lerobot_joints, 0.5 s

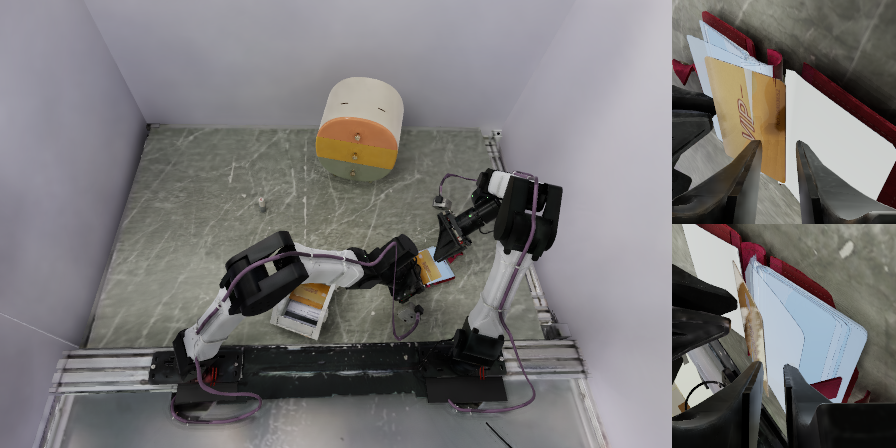R joints -16 128 83 -80 -40 -48, 265 -288 33, -25 74 -62, 21 -59 -78, 15. L joints -67 127 81 2 13 94, 221 -222 28, 6 -73 -68, -22 65 -73, 19. Camera -175 35 938, 51 -5 -86, -3 -100 4
{"right_j1.pos": -15.6, "right_j2.pos": 127.8, "right_j3.pos": 82.6, "right_j4.pos": -80.2, "right_j5.pos": -40.0, "right_j6.pos": -47.6, "right_grip.pos": 16, "left_j1.pos": -67.0, "left_j2.pos": 127.0, "left_j3.pos": 81.0, "left_j4.pos": 1.8, "left_j5.pos": 13.3, "left_j6.pos": 94.0, "left_grip.pos": 21}

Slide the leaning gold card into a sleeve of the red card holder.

{"right_j1.pos": -15.6, "right_j2.pos": 127.8, "right_j3.pos": 82.6, "right_j4.pos": -80.2, "right_j5.pos": -40.1, "right_j6.pos": -47.6, "right_grip.pos": 17, "left_j1.pos": -67.0, "left_j2.pos": 128.9, "left_j3.pos": 82.0, "left_j4.pos": 3.4, "left_j5.pos": 12.5, "left_j6.pos": 93.9, "left_grip.pos": 22}
